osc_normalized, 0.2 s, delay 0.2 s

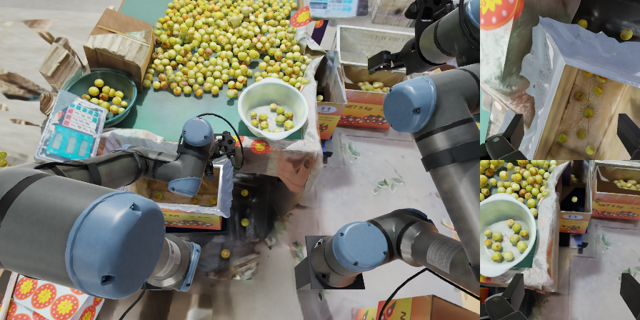R 374 -368 835, 52 1 -86, 0 -100 0, 88. L 321 106 452, 25 0 -97, -94 -25 -24, 87. Camera -172 15 1333, 50 -2 -87, 0 -100 2

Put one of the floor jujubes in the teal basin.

[0.000, 0.000, 0.000, 0.000, 0.000, 0.000, -1.00, -0.223, -0.022, -0.108, 0.068, -0.009, -0.188, -0.99]
